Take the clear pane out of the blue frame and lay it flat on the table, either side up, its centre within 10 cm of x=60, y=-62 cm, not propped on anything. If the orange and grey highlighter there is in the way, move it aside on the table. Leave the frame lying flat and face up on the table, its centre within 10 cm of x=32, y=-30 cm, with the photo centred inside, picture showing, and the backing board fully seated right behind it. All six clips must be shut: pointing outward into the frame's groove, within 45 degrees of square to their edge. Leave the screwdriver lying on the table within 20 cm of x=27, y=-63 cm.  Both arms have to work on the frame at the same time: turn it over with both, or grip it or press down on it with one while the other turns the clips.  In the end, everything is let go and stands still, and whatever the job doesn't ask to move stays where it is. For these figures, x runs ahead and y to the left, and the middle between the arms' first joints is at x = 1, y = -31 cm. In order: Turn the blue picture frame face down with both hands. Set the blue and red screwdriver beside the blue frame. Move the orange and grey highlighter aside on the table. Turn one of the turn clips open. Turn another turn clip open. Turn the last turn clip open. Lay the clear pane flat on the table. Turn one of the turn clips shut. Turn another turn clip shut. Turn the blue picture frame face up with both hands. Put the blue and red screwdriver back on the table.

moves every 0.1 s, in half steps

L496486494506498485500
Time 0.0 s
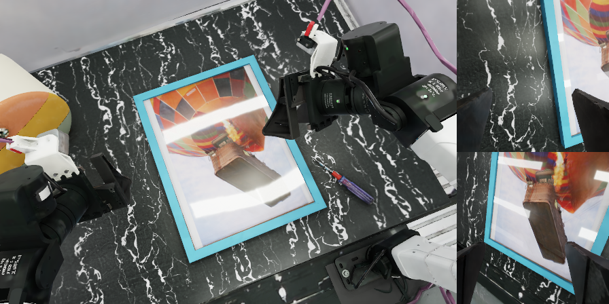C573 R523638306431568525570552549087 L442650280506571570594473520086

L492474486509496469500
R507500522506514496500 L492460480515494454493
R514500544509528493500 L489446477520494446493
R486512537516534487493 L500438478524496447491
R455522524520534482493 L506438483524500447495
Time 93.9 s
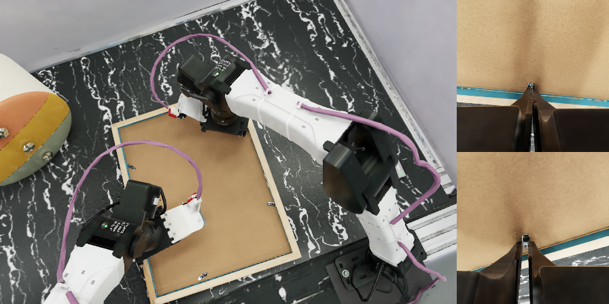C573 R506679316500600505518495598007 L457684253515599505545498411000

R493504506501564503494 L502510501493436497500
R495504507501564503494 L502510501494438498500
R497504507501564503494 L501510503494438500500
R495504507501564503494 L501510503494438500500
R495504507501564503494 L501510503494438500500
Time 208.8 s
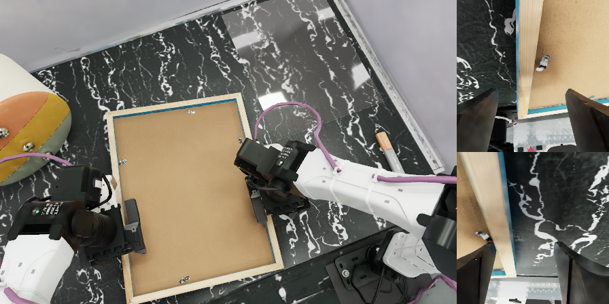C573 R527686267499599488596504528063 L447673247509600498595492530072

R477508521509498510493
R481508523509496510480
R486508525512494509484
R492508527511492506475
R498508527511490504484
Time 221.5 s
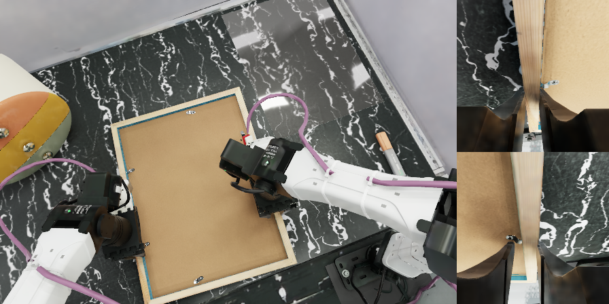C573 R525681270509600498596492528024 L450686248510600498596491527015

R510490495496500494507 L498496489496500500507
R513484494496500492506 L499488485494500500505
R500478494 L503480486493500497500
R498468495 L500470487494500500500
R495460496 L500460489
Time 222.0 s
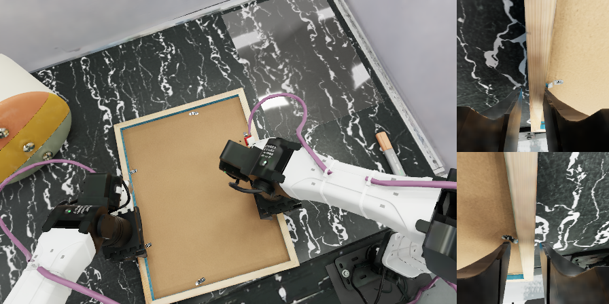C573 R528679269514599497595487528033 L450686247510599497596491527022

R489456500498500506500 L498452495497500501500
R486454503501500509500 L495446502502500501500
R483462504500500511504 L496450505504500501505
R483466504501500513500 L496452505504500501505
R482470504501500513523 L496458505504500500528
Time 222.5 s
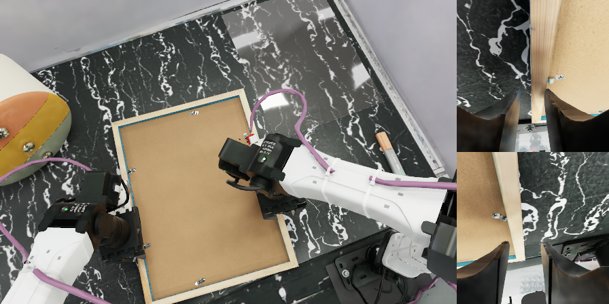C573 R530675269520598497594482528035 L450683246508599495596493527026

R464476506502500522521 L500460511507500498525
R452478510502500529531 L504464512508500496539
R445480509503502531517 L504464517510500495523
R443482511503502533512 L506466517511500493515
R443482511503502533500 L506466517511500493500
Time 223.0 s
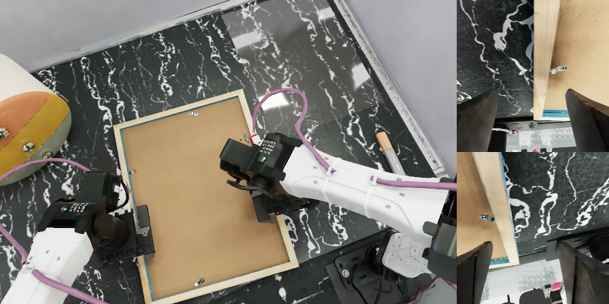C573 R532674268524597497593478528071 L449682245507600493596495527072

R445484509501500532500 L506466517511500493500
R452492508500500528500 L506466517509500493500
R464500506499500519500 L506470517508500495500
R474506505500500513500 L505482510504500495500
R485506505500500506500 L506494500
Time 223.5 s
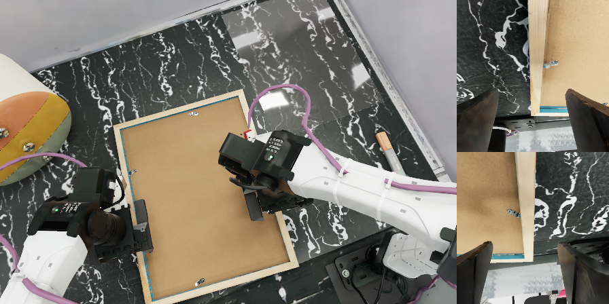C573 R526671269510599497596491528071 L449678248507600498596493527072

R492504504 L506500496
R499504502 L503502497
R502504501
R504502500
R504502500
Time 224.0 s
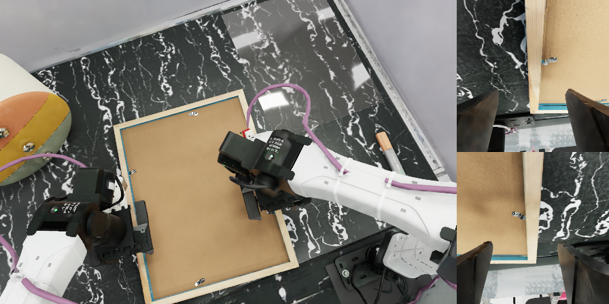C573 R525672269509600497596492528071 L450678248509600497596492527072

R504502500
R504502500
R504502500
R504502500
R504502500
R504502500
R504502500
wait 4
R505498498 L501498498
R507494498 L500494494497500501500
R504492500 L498490495497504501500
R504490501501498498500 L497484497500508500500
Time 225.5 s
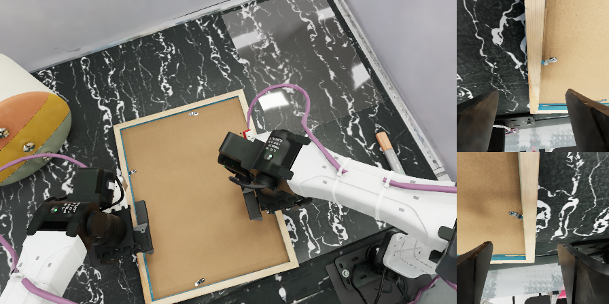C573 R526672269510599497596491528071 L450678248509600497596492527072

R498488510502496501500 L502482494502518501500
R497488520504494501500 L509480493504528501500
R494490532504494501500 L522482487504538501500
R495494543 L532480482506546502500
R490496554 L543480476506554502500
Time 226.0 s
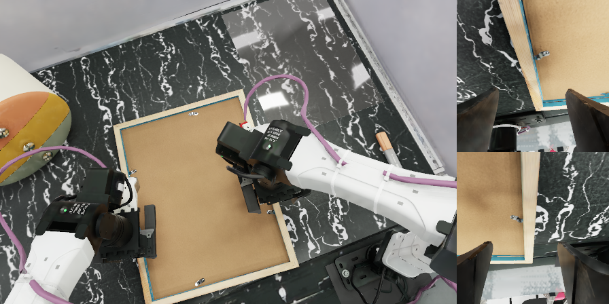C573 R524670274510600499595491530071 L453677247509600497599491509072

R490496560503498499500 L545480470506556502500
R489496564 L546484464505556504500
R489496564 L543488459503556503500
R489496564503498499500 L543492454502556505500
R490496562 L540492455502556505500
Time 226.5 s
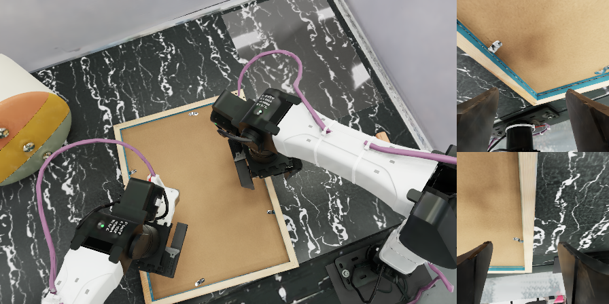C573 R521669287510600500595491529071 L463675242509600498596491474072

R490496560503498499500 L540492457502556505500
R490494560 L537492458504556506500
R490494560503498499500 L537494458504556508500
R491496563 L537494458504556508500
R492496561 L537494458504556508500
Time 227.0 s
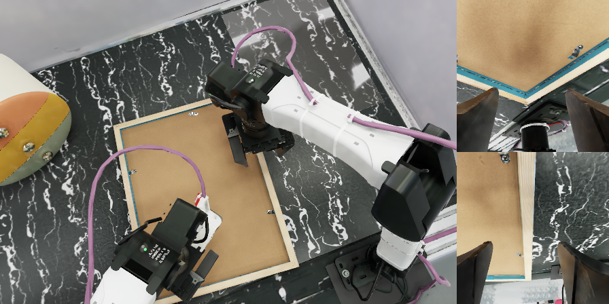C573 R518669299509600502595491529071 L474674236507600498581493442072

R492496561503498499500 L536492462504556506500
R490496562504498501500 L537492465507556505500
R487496563 L538492467507556505500
R482500566507500505500 L538494474507556503500
R479504567509500505500 L538496478510556502500
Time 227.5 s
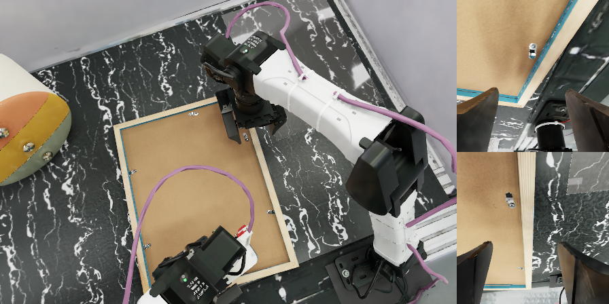C573 R515668311508600504595491529071 L482674230505600497558495419072

R482514553509502505500 L534502489510556502500
R482516547509502505500 L531510497513558500500
R493522525506500502500 L515516499508544501500
R498522512504500501500 L502522494505532504500
R496516509 L495522496502518505500
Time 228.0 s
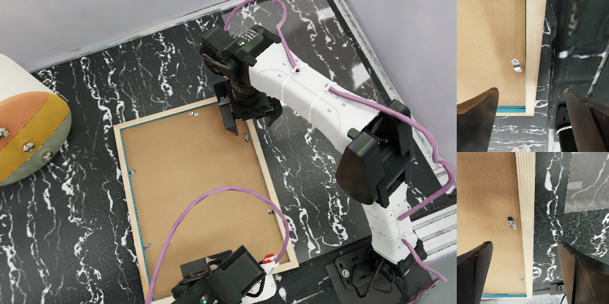C573 R513671317507600506596491528071 L487676227506600499531497405072

R495514509505500504500 L496518499502510505500
R492516510505500504500 L501516503503506503500
R492522510505500504500 L503520503504504501500
R495526509 L500526500504504501500
R495532507 L496532499
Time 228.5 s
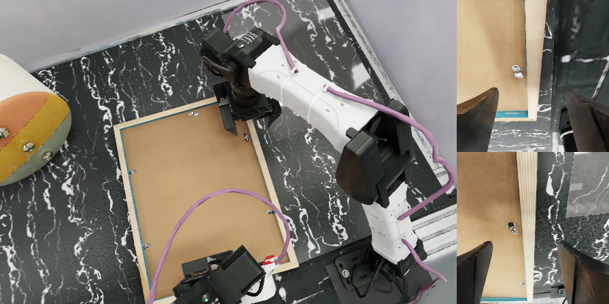C573 R513673318507600507596492528071 L487678228506600500529498404072

R498534506 L493532495502504505500
R498534506 L495530496500504504500
R498526506 L495522496500504504500
R496522505 L495520496
R496522505503500503500 L495520496
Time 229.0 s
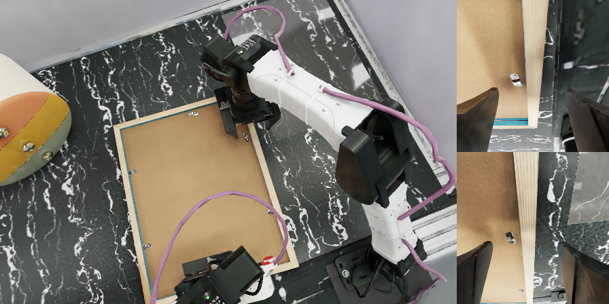C573 R513677317507600506596491528071 L487682228506600499528498404072

R499522504 L494520493500502506500
R499520502 L492520493500502506500
R499520502502500501500 L492518493500502506500
R499516502 L490516492500502506500
R499512504 L492512493
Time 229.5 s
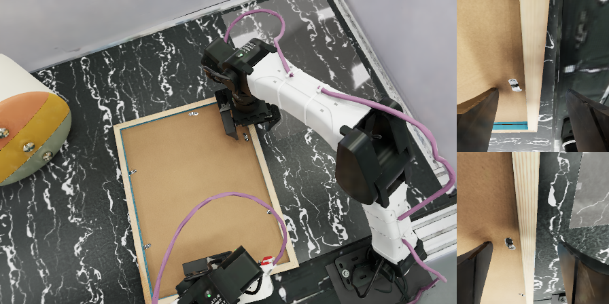C573 R513679317507600506596491528071 L486683227505600499528497404072

R499512502 L492510493
R499512502 L494508493
R499512502 L492508493
R499508502 L491508495
R497504501 L493508495
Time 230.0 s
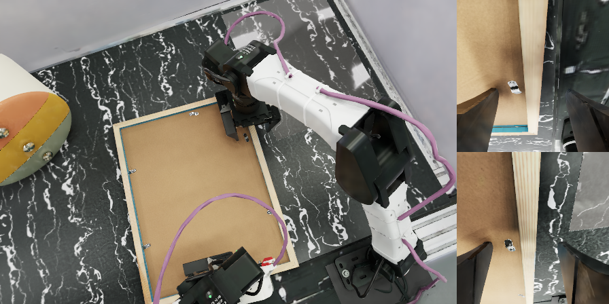C573 R514680317508599506596491528071 L486684227504600499527498404072

L495506496
L496506494
L496506494
L496506494
L496506494
R497496501 L496506494
R499494502 L496506494
R500494504 L496506494
R502494505 L496506494
R502494507 L494504493
R502496507 L495504492
R502496507 L494502493
R502498505 L496500494
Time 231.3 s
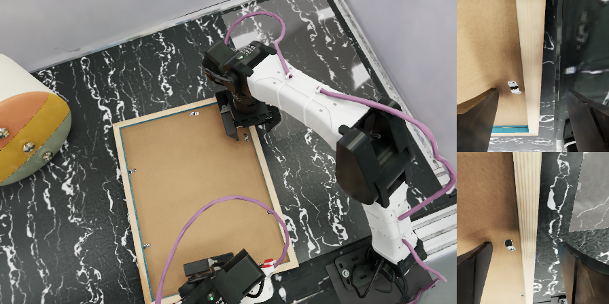C573 R514681317508599507595491528071 L486684227503600500526500403072

R502498505499500502489 L496500494498498499486
R502498505499500502489 L496502494497498501486
R502498505500500500477 L496500492496498500478
R507498505501502498484 L499500491494498498487
R507498505501502498476 L500500489494498498478
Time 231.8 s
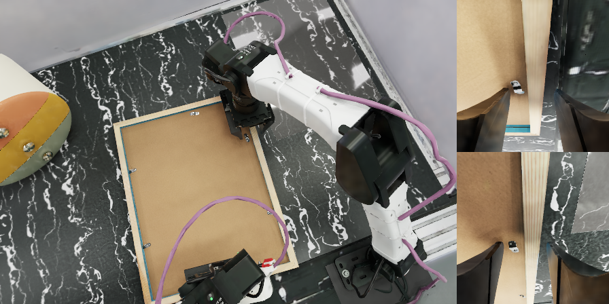C573 R513681317506600506596492529046 L486684228502600502526501403046

R507498505501502498485 L500500489494498498485
R507498505501502498477 L500498489494498498477
R506498507501502498485 L502498488494500498485
R506498507501502498479 L501498485493500497479
R502498501501500498487 L500500487493500497486
